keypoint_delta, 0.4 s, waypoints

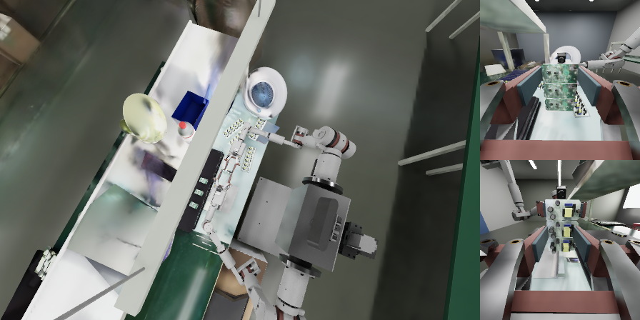R -63 1241 243, -36 -1 -93, -93 0 36, 41. L -75 1208 221, 35 3 94, 94 -1 -35, 53. Camera 1418, 0 97 24, 100 0 0

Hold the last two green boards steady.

R500500500462500515538500485 L501487503462525512538525484
